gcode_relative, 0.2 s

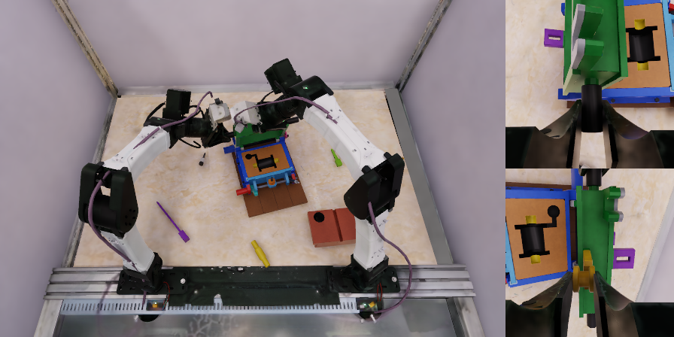R 389 -26 234, 22 58 -79, 88 23 41, 19. L 405 84 164, 27 -84 -48, -96 -25 -11, 19. Camera -159 -17 945, 49 3 -87, 0 -100 -3

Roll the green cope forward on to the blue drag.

T1 G91 G1 X-2.0 Y-0.5 Z-1.0 A0.0 B0.0 C0.0 S0.0
T2 G91 G1 X0.0 Y0.0 Z0.0 A0.0 B0.0 C0.0 S18.1
